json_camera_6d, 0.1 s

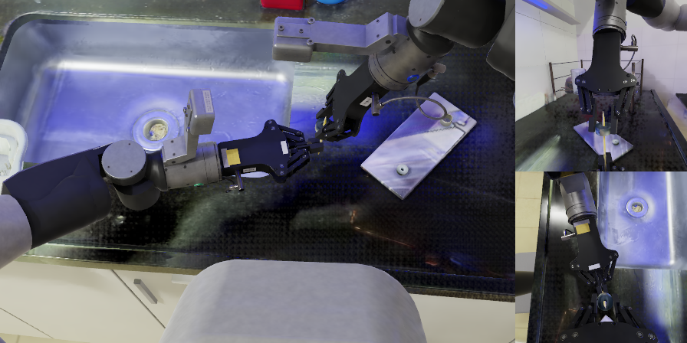R 90 -64 834, -40 38 83, 10 -88 46, 22. L 82 -37 883, 98 -16 9, 18 88 -45, 2. Camera 858, -7 -44 -89
{"right": {"position": [0.090, -0.064, 0.834], "rotation": [-0.912, -0.268, -0.311, 0.104, -0.883, 0.457], "gripper": 0.022}, "left": {"position": [0.082, -0.037, 0.883], "rotation": [0.013, -0.458, -0.889, 0.183, 0.875, -0.448], "gripper": 0.002}}

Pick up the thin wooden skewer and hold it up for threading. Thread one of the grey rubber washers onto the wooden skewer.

{"right": {"position": [0.091, -0.061, 0.839], "rotation": [-0.913, -0.268, -0.306, 0.105, -0.882, 0.458], "gripper": 0.000}, "left": {"position": [0.082, -0.037, 0.883], "rotation": [0.013, -0.458, -0.889, 0.182, 0.875, -0.448], "gripper": 0.000}}
